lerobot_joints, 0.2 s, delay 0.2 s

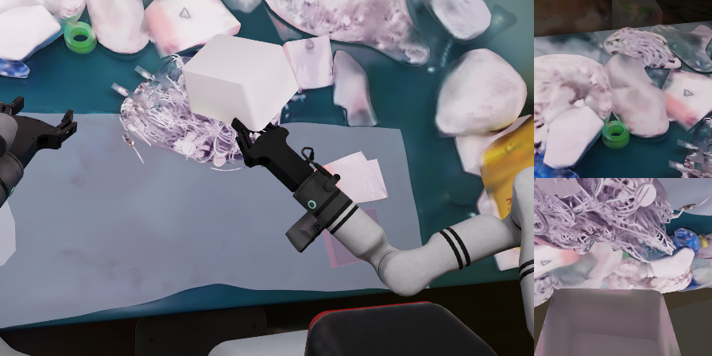R joints 59 85 -174 -119 -39 68 -55, 394 38 272, 76 62 -19, -59 78 22, 12. L joints -9 -114 47 115 131 90 -151, 419 328 225, 78 -21 -60, -26 -97 0, 64. Camera 153 197 858, 24 -30 -92, -8 -95 29
{"right_j1.pos": 58.5, "right_j2.pos": 85.3, "right_j3.pos": -174.2, "right_j4.pos": -119.4, "right_j5.pos": -39.4, "right_j6.pos": 67.7, "right_j7.pos": -55.1, "right_grip.pos": 19, "left_j1.pos": -9.5, "left_j2.pos": -113.7, "left_j3.pos": 46.6, "left_j4.pos": 115.1, "left_j5.pos": 131.0, "left_j6.pos": 89.7, "left_j7.pos": -151.0, "left_grip.pos": 100}

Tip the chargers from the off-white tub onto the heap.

{"right_j1.pos": 57.5, "right_j2.pos": 73.9, "right_j3.pos": -172.4, "right_j4.pos": -122.7, "right_j5.pos": -47.9, "right_j6.pos": 45.8, "right_j7.pos": -53.3, "right_grip.pos": 0, "left_j1.pos": -9.5, "left_j2.pos": -113.7, "left_j3.pos": 46.6, "left_j4.pos": 115.1, "left_j5.pos": 131.0, "left_j6.pos": 89.7, "left_j7.pos": -151.0, "left_grip.pos": 100}
